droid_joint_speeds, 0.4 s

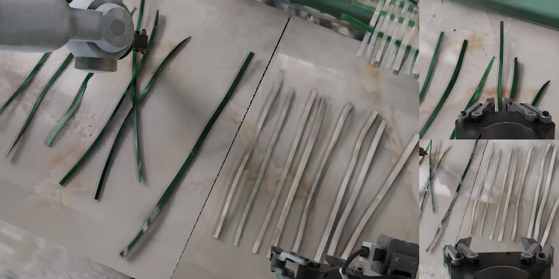R joints -2 13 -63 140 120 -22 43, 282 -128 157, 29 34 -90, 23 -93 -28, 89. L joints -28 -48 101 -88 -147 3 -44, 552 285 36, 37 13 -92, 31 -95 -1, 16. Camera 173 -28 956, 27 11 -96, 37 -93 0

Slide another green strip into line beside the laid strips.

[0.00, 0.00, 0.00, 0.00, 0.00, 0.00, 0.00, 0.01, 0.04, 0.03, -0.07, 0.00, 0.04, 0.02, -0.03, 0.83]
